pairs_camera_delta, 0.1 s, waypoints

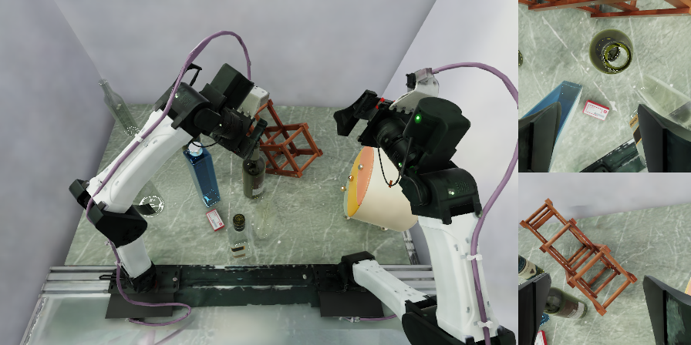R 222 -124 580, -16 -72 68, 94 10 33, 87. L -52 -72 675, 33 3 94, 80 52 -30, 72. Camera 854, 4 -52 -85

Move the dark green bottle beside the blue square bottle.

R: position x=+0 y=+0 z=+0 | L: position x=+12 y=+4 z=+10 rotation rx=+0.3 ry=+0.0 rz=+0.8 grip=-1
